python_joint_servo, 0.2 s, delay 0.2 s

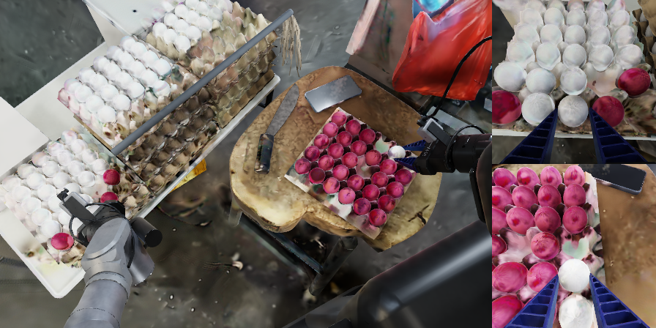R joints 22 -81 17 -130 -27 23 -56, 290 -297 168, 60 30 -74, 45 -89 0, 42. L joints -49 74 -78 -79 13 33 -15, 507 506 151, 69 33 -65, 43 -90 0, 44. Camera 128 256 984, 36 -18 -91, -44 -90 0
right.servo_j([0.382, -1.413, 0.304, -2.269, -0.466, 0.401, -0.986])
right.gripper.move(0.042)
left.servo_j([-0.855, 1.290, -1.367, -1.386, 0.234, 0.584, -0.265])
left.gripper.move(0.044)

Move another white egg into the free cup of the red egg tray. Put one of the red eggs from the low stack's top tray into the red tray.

right.servo_j([0.430, -1.456, 0.244, -2.307, -0.475, 0.399, -0.956])
right.gripper.move(0.036)
left.servo_j([-0.854, 1.288, -1.367, -1.384, 0.234, 0.583, -0.265])
left.gripper.move(0.045)
